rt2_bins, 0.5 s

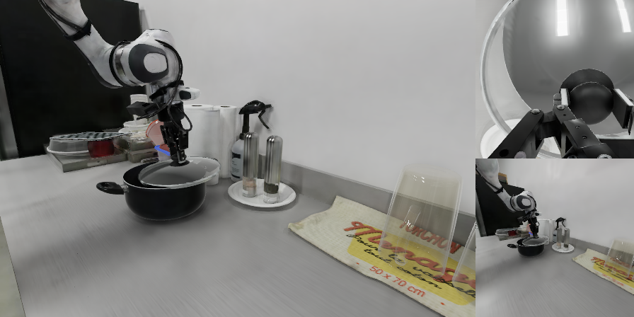R 679 65 155, 9 -4 -99, 9 100 -4, 47. Camera 265 -609 395, 67 68 -29, 72 -70 3

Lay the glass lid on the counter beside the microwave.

0 128 128 154 132 134 129 235
